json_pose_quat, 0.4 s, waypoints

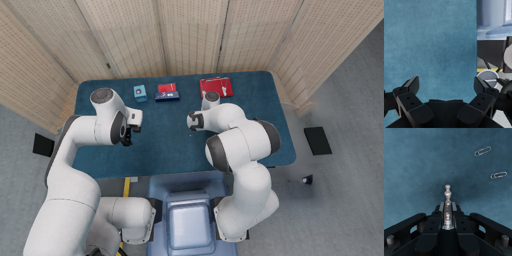R 499 -138 43, -1 0 -100, -98 21 1, 10. L 334 242 313, -1 -1 -100, -100 3 1, 85. Camera 5 -21 1149, 39 -2 -92, -2 -100 2
{"right": {"position": [0.499, -0.138, 0.043], "rotation": [0.005, 0.630, -0.776, -0.002], "gripper": 0.010}, "left": {"position": [0.334, 0.242, 0.313], "rotation": [0.005, 0.697, -0.717, 0.001], "gripper": 0.085}}

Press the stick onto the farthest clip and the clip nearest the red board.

{"right": {"position": [0.500, -0.136, 0.025], "rotation": [0.000, 0.632, -0.775, -0.001], "gripper": 0.000}}
